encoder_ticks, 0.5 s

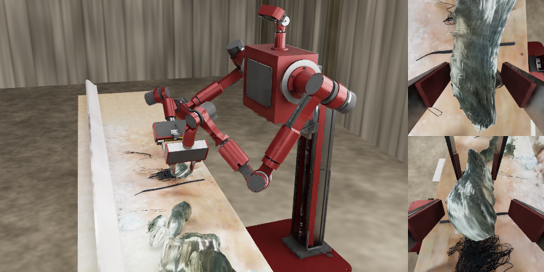R joints 149 -88 -122 -77 64 95 -38, 456 9 139, 3 64 -77, 100 -4 1, 92. L joints -120 -95 130 -107 -40 106 31, 460 96 112, -1 -50 -87, -100 4 -1, 67. Camera 942 1678 855, -32 -88 -34, -94 34 0
3746,1045,654,1172,2781,3130,1616,92,686,968,3527,834,1594,3258,2401,67

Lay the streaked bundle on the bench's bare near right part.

3726,1025,668,1186,2747,3127,1595,91,686,968,3527,834,1594,3258,2401,27
